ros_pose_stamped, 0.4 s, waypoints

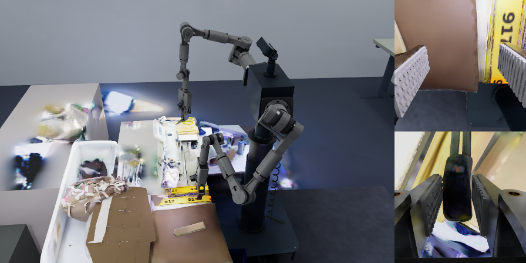R 364 -421 125, 5 3 -100, 53 -85 1, 26. L 350 298 118, 11 1 -99, 3 -100 0, 59. Camera 495 1561 1365, -9 -82 -56, -99 11 0
right_pose: {position: {x: 0.3640, y: -0.4208, z: 0.1249}, orientation: {x: -0.961, y: -0.274, z: -0.030, w: 0.006}}
right_gripper: {position: 0.0258}
left_pose: {position: {x: 0.3499, y: 0.2985, z: 0.1177}, orientation: {x: -0.998, y: -0.015, z: -0.054, w: 0.002}}
left_gripper: {position: 0.0593}

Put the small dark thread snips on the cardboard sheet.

right_pose: {position: {x: 0.4104, y: -0.4969, z: 0.0625}, orientation: {x: -0.983, y: -0.093, z: -0.155, w: 0.018}}
right_gripper: {position: 0.0147}
left_pose: {position: {x: 0.3499, y: 0.2985, z: 0.1177}, orientation: {x: -0.998, y: -0.019, z: -0.053, w: 0.004}}
left_gripper: {position: 0.0610}
